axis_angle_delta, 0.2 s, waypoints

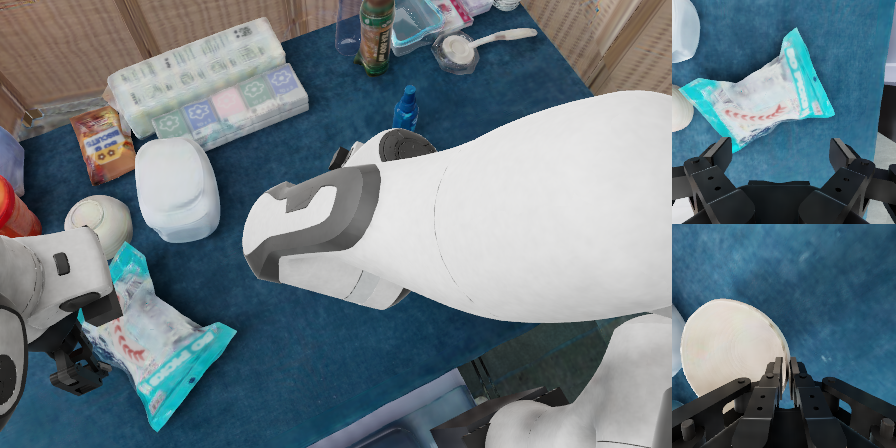R 404 -86 82, 21 25 -94, -68 -66 -33, 6. L 358 217 225, -1 0 -100, -100 -1 1, 85. Camera 136 4 836, 35 -16 -92, -42 -91 0

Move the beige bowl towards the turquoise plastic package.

right position: 0.3 -0.3 -1.5; rotation: -0.75 -0.60 0.27 1.8; gripper: 0.0
left position: 0.0 0.0 0.0
